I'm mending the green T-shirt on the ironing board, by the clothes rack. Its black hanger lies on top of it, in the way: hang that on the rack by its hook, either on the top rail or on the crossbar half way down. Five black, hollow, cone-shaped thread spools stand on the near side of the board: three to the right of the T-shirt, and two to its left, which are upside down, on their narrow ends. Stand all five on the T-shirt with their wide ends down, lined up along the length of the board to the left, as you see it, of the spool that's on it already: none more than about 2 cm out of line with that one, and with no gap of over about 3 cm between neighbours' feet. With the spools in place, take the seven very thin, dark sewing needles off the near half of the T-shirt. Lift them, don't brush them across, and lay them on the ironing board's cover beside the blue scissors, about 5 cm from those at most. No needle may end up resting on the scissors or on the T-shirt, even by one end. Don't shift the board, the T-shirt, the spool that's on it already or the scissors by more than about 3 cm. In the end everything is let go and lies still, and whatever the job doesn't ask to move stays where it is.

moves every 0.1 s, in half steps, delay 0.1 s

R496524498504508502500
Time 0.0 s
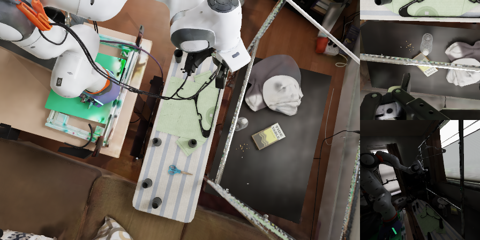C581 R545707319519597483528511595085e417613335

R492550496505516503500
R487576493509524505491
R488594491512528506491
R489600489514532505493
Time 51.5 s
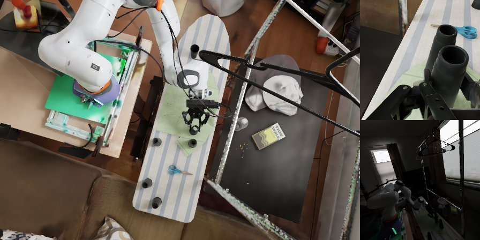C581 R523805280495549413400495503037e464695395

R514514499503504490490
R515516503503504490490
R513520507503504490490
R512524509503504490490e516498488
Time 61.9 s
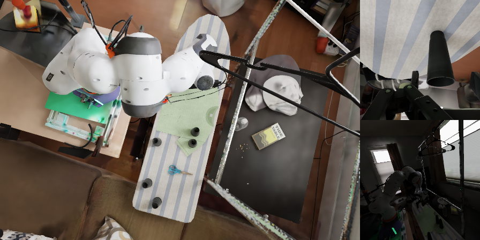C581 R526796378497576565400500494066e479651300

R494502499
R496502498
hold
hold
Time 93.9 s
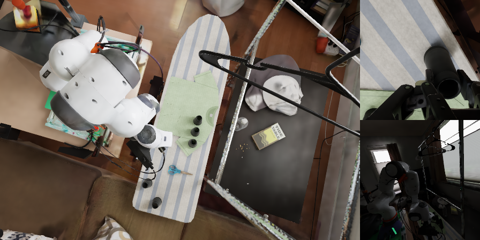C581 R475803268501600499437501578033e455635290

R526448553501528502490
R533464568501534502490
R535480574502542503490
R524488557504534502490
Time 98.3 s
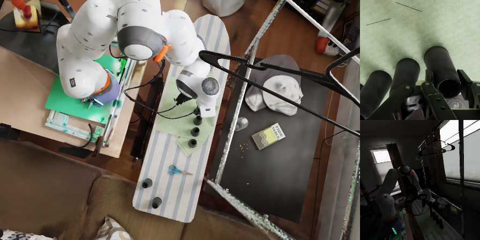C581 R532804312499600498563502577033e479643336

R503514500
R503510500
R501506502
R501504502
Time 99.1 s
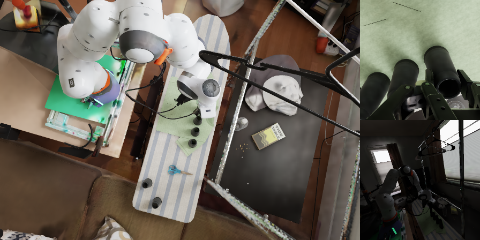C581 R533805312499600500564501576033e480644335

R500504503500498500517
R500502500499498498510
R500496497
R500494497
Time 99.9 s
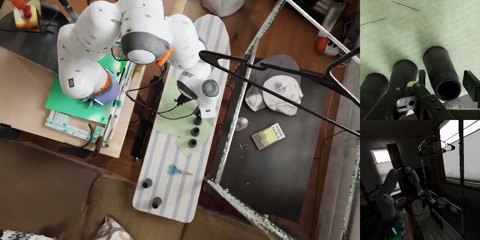C581 R533806312500600500564500577050e480644335

R496494501
R496494501
R496470501
R496446501
R489408496
R481378495
R459396474
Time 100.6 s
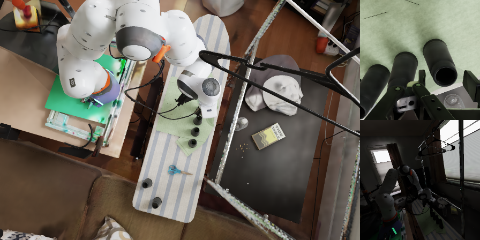C581 R535798310502600498563500578050e475639336

R440426456504502505500
R422460439503502508500
R433484451503500508500
R437496445502498506500
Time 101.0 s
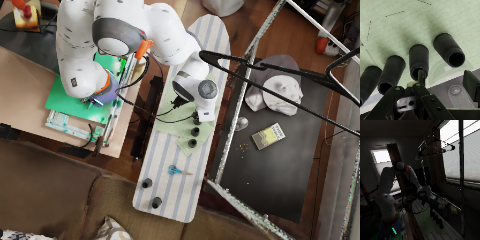C581 R528788303502600499564499576050e468632333

R442498442
R438498431
R452496446
R453496443
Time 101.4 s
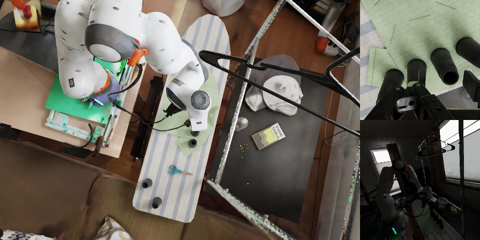C581 R520789294500600500564500577050e466630329

R452494441
R447496432
R458496449
R458496446
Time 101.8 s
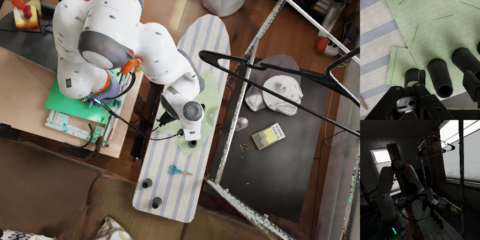C581 R513789284499600500564501577050e465630324

R456496443
R449498435
R460498450
R458498446
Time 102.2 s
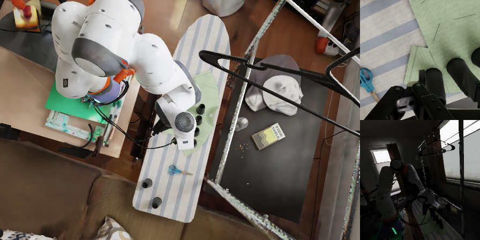C581 R506789275499600500564501577050e463629319

R456496443
R449498435
R460496450
R460498445502500499505
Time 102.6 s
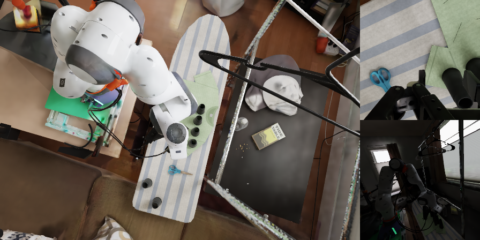C581 R499789266499600500564501577050e462629314

R458498444502500499505
R453498433e476498450
R464498447e479498458
R462500441
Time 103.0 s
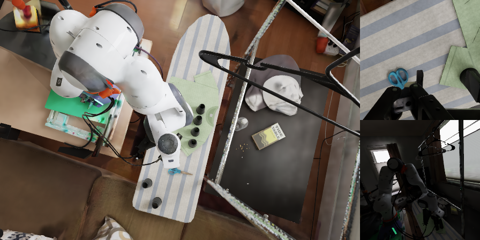C581 R491789257499600500564500577055e460629309

R461498434
R458500424
R469500438
R467502435
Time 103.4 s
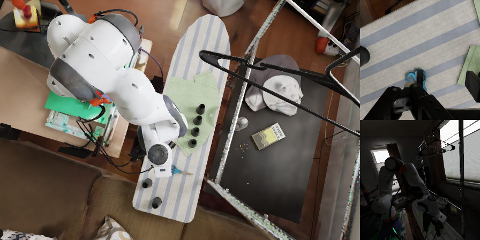C581 R484789247501600500565500576055e457629303

R463506433
R455508423
R463510437
R461512434
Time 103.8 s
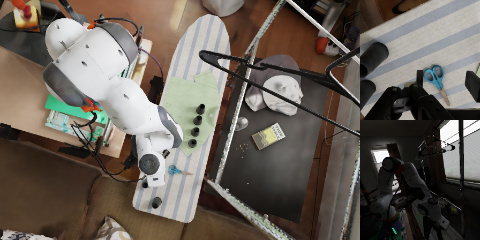C581 R478788239501600499565500576055e455629299

R457514429
R450514420
R461514434504498505500
R461514437504498505500
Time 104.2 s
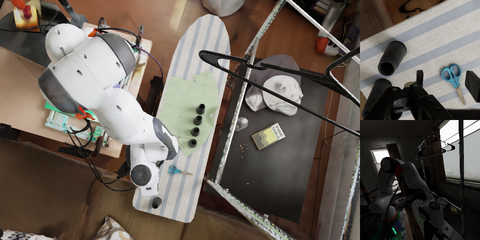C581 R472788230501600499565500576055e453631295

R466514443504496505500
R468514446505496503500
R469514448505496503500
R471514454
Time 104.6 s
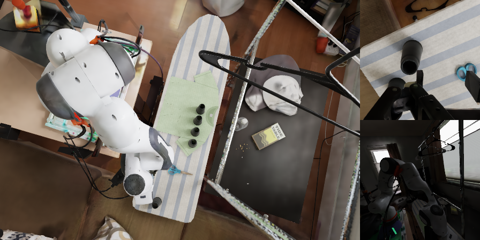C581 R467788223501600499564500576055e452632291

R479514463
R482514471
R485512474
R485512474
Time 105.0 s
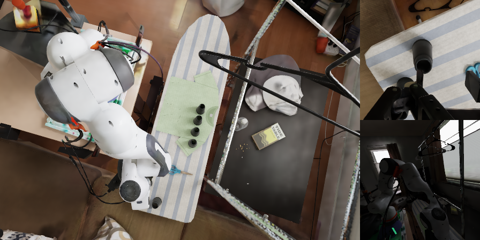C581 R465789220501600499564500577055e451633289

R483512472
R481512472
R482512474
R487510480
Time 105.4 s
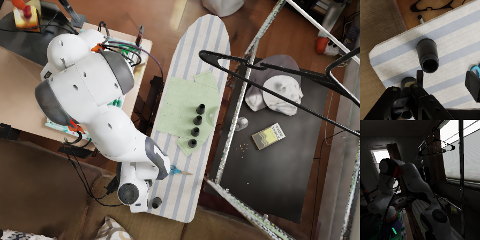C581 R463789217501600499564500577055e451634288

R490510485
R493510488
R493510491
R493510491
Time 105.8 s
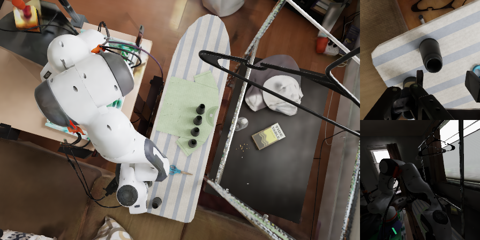C581 R463789217501600499564500577055e451634287

R493510491
R495508491
R499506496
hold
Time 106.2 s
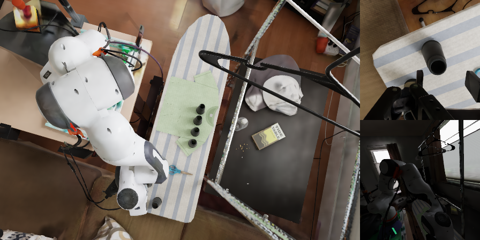C581 R462790216500600501563500578055e451635286

hold
R502498503
R502496503
R502496503
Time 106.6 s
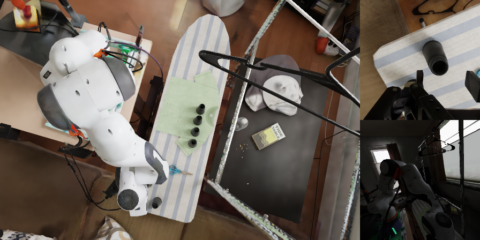C581 R462791215500600501563500577055e451636285

R502496503
R502496503
R502496503
R502496503
R502496503
R502496503
R502496503
R502496503
R501498504
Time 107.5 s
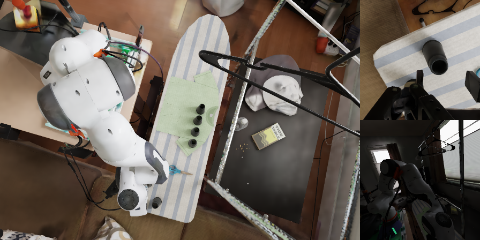C581 R462790215500600501563500577055e451636285

hold
R498500504
R498500504
R495522504
R494542502
R494562499
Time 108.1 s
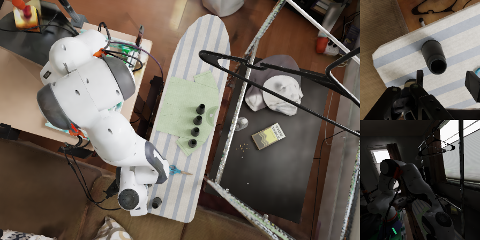C581 R463791217500600501563499578055e452636285

R491578492
R490578485
R493572478
R497562474
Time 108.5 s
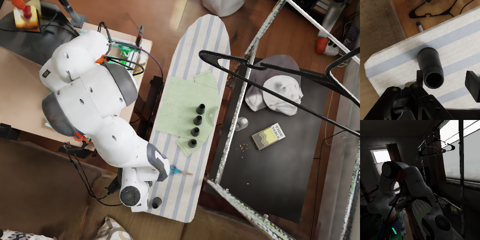C581 R462799219499600503564499577055e453640281

R501556472493498498500
R502542473495498497493
R500532474496498498493
R499524476496498498495
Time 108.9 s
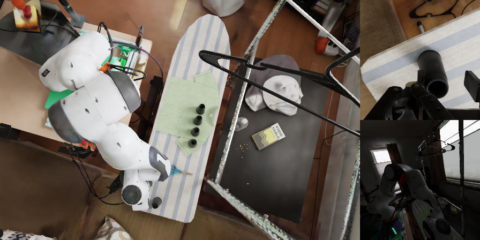C581 R462803219499600502564499577048e454643279

R499520476
R497518477
R498520478
R496518482
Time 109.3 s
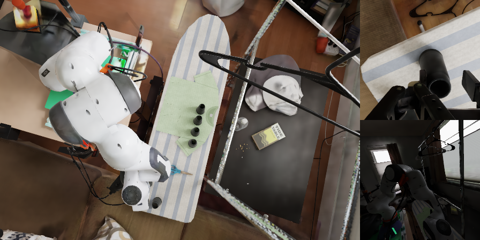C581 R462804217500600501564499577048e454644278

R497516487
R499510493
R502502496
R503498500500500500460
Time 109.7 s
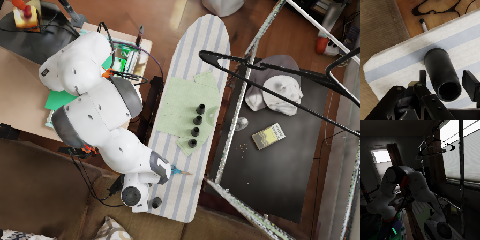C581 R462807215500600500563500577046e454646276

R501494502500500500460
R500494503500500500460
R500494503500500500465
R500494503500500500467
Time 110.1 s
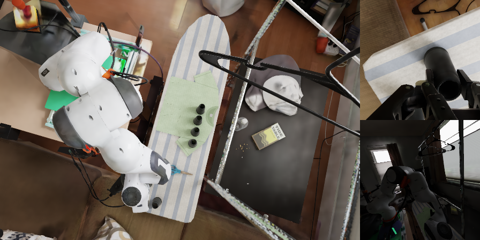C581 R462806215500600500563500577032e454647276

R500494503500500500467
R500494503500500500468
R500494503
R500494503
R500494503
R499496506
R501472507
R500450510
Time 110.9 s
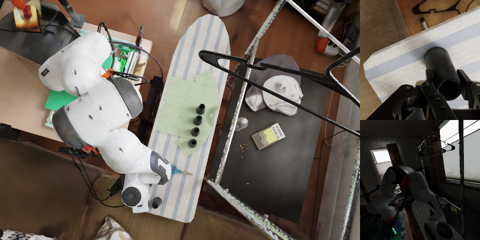C581 R462806215500600500563500577032e454645277

R511444537
R522446567
R528454587
R531470601
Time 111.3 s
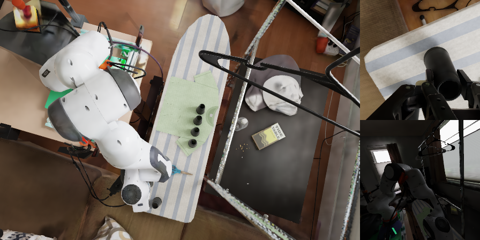C581 R465799219501600499562500578032e454641282

R530480603
R529488602
R521492575498506501490
R522494574498506501490
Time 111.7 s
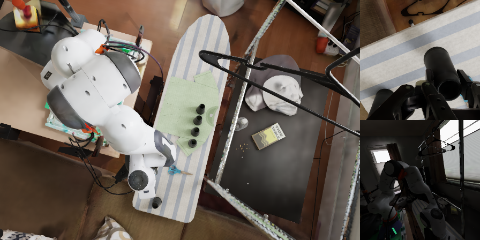C581 R471797233500600501562499579032e456636289

R525494577498506501490
R531494585
R527494570
R528494572
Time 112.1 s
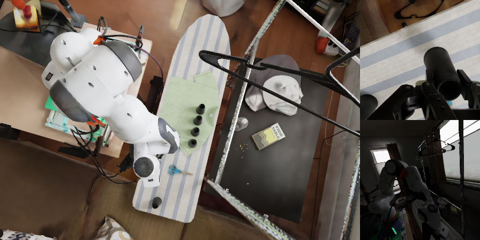C581 R475797244500600501562500579032e457634293

R529494576e501484530
R533494584e502484532
R525494567
R526494571
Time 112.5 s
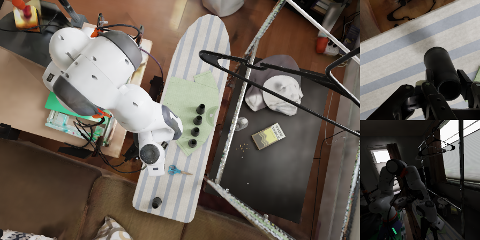C581 R480797255500600501562500578032e458633297

R528494575
R533494584
R527494567
R528494572
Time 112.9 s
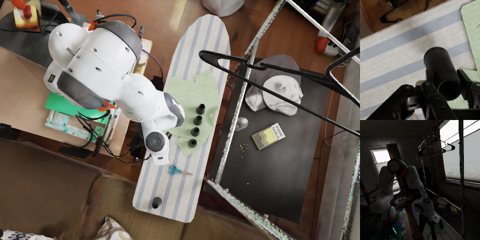C581 R484797266500600501562500579032e460631302

R531494575
R535494584
R527494567
R528494572
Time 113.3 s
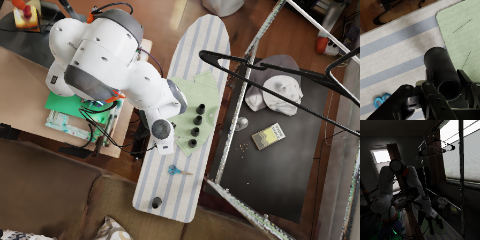C581 R489797278499600501562500579032e462631308

R528496575
R534496582
R527496567
R530496571
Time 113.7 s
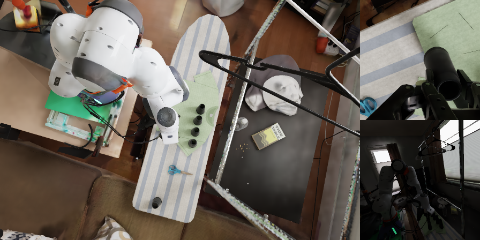C581 R493796287499600501562500579032e463630314

R530496573
R534496582
R526496566
R527496570
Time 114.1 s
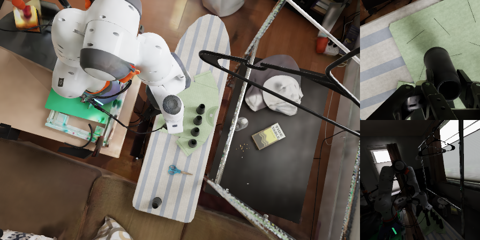C581 R498796298500600501562500579032e465630320

R527496570500506500490
R533496578500506500490
R528496562500506500490
R532498567500506500490
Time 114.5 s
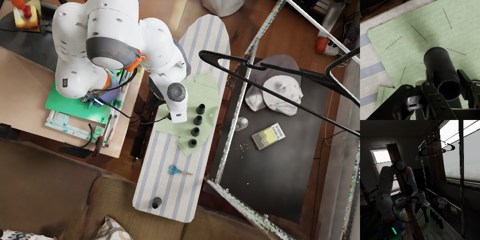C581 R502796309500600500561500579032e466630327

R536498571500506500490
R543500581501506502490
R537500567501506502490
R545504567502506503490
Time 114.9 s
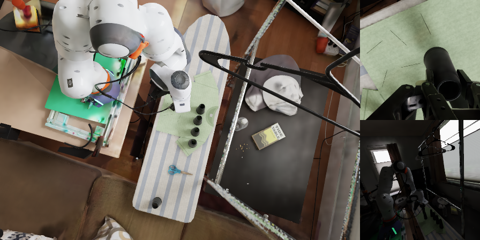C581 R507795319501600499562500579032e465630335

R552506563502506503490
R563508567502504503490
R551510549
R563518532
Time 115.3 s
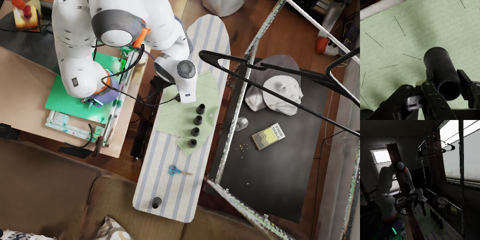C581 R514794329502600501562498578032e465630341

R574522513499504506490
R574524503498504507490
R584526490498504507490
R582528481497504505490
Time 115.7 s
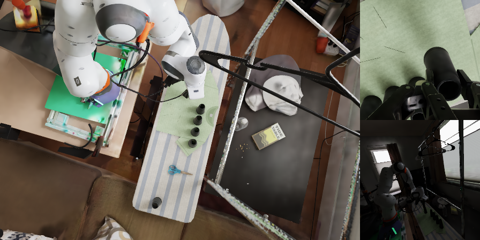C581 R523794331502600501563498578032e467633344

R578528477497502505490
R556528481498502507490
R543536487498502507490
R534542488498502507490
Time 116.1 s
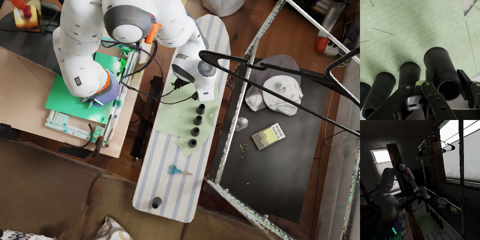C581 R532795329502600501563498578032e471636345

R530544489498502507490
R525542490498504507490
R518540491499504506490
R513540495499504506490
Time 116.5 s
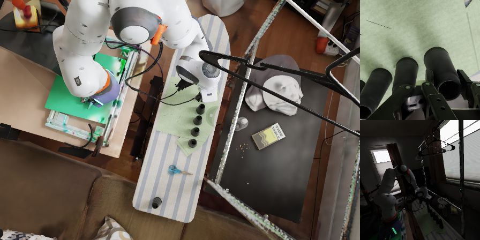C581 R535799328502600500563499578032e474640345

R510536497501504504490
R509536498
R509536498
R509536498
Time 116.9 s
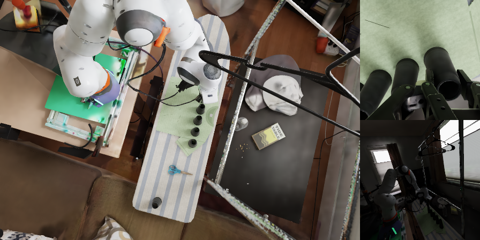C581 R535802328501600500563499578032e476642345

R510530497
R512526499
R512520499
R512518499
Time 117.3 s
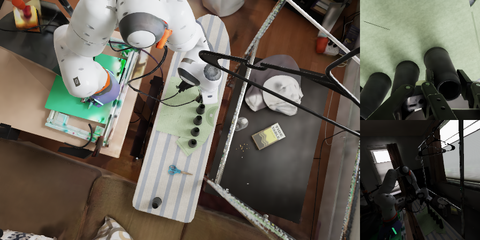C581 R535803328500600500563500578032e477643345

R510518497
R510518497
R508516497
R506512498
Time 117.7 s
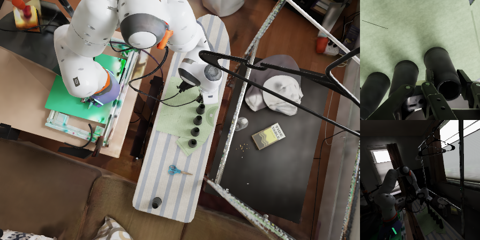C581 R536804327500600500563500577032e478644345

R504508499
hold
hold
hold
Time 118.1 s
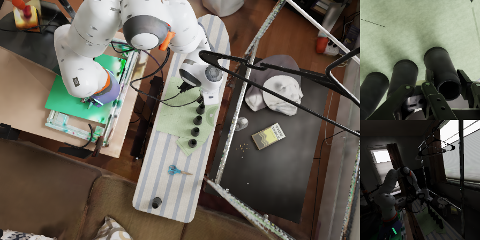C581 R537805327500600500564500577032e479645344

hold
hold
R498500501498498501518
R498500501498498501518
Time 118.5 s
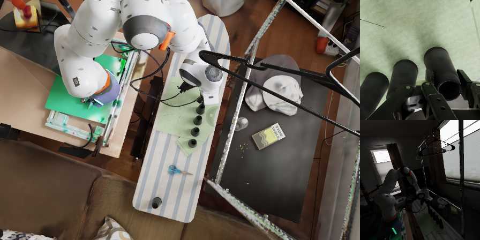C581 R537805327500600500564500577032e479645344

R498500501498498501518
R497500500498498501511
hold
R498496501
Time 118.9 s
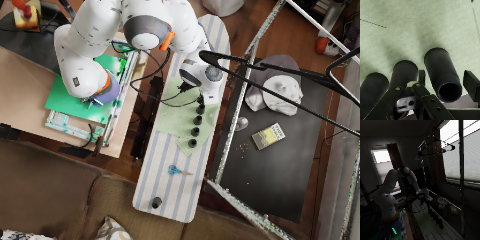C581 R537806327500600500564500577050e479645345

R500494500
R500494500
R499496498
R498496497
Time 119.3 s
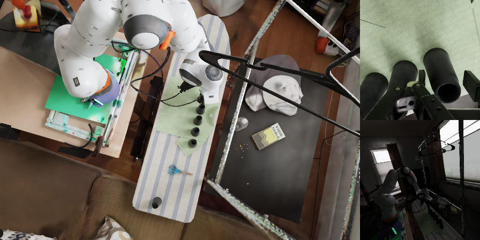C581 R537806328500600499563501577050e479645345

R498496497
R499496498
R497472500
R497448502
